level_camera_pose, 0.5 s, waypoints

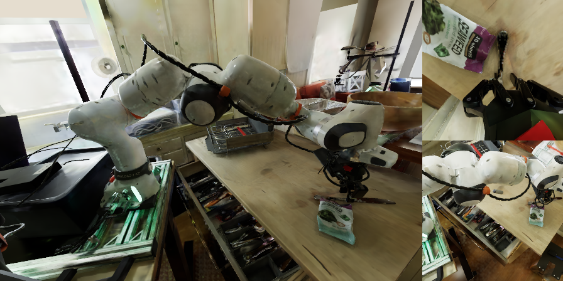R 448 483 442, 8 100 -2, 19 1 98, 38. Camera 500, -5 43 90, 99 11 0
R612621360508600498519501598038

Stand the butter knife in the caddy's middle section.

R612623360508600498518500598038
